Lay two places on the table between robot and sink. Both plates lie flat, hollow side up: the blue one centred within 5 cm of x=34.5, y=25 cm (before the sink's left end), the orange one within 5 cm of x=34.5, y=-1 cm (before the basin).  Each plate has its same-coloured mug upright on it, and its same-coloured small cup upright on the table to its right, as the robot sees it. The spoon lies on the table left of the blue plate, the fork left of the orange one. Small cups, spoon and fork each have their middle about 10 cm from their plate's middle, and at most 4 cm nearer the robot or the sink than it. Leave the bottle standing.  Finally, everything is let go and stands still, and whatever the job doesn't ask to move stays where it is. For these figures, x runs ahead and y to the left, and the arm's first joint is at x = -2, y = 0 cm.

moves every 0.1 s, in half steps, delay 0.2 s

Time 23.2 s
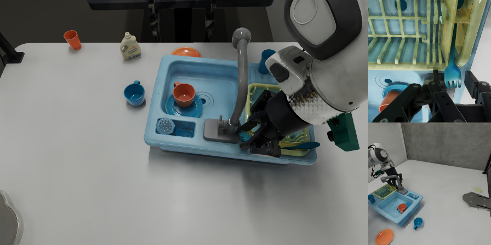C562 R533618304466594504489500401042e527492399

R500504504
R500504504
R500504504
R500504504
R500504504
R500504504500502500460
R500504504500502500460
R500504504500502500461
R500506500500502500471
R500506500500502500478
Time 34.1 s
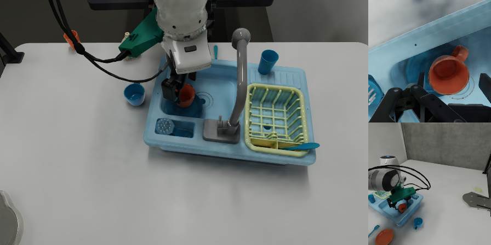C562 R500626339502600500550499587078e484471408

R498520496
R496510496
R496504496
R496502497
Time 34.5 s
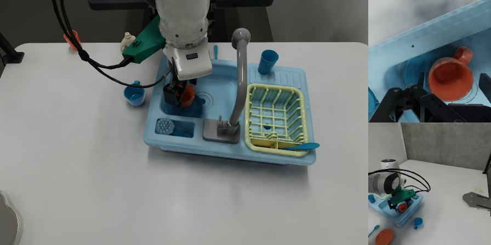C562 R501630339502600500550499587078e484474406

hold
hold
hold
hold
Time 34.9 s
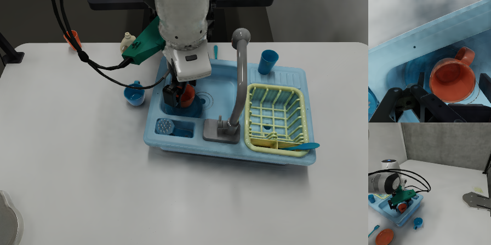C562 R500630339501600500550499586078e485474406

hold
hold
hold
hold
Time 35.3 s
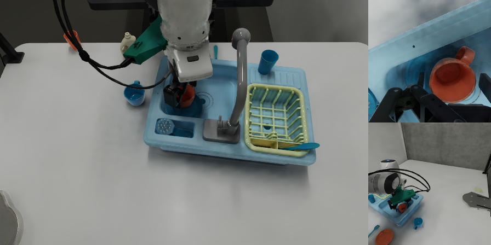C562 R500630338500600500551500586078e486474405

hold
hold
hold
R500498500500500500460
R500498500500500500460
